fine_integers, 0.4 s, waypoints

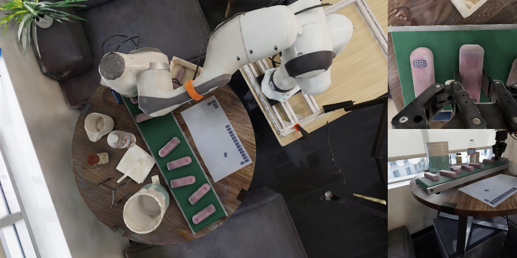R 601 -176 71, -1 -2 -100, -2 100 -2, 30. Camera 510 96 963, -3 -7 -100, -89 45 0
60103,-17606,7057,251,-31329,338,2987

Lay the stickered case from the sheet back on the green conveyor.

60520,-17468,6430,527,-31411,98,42
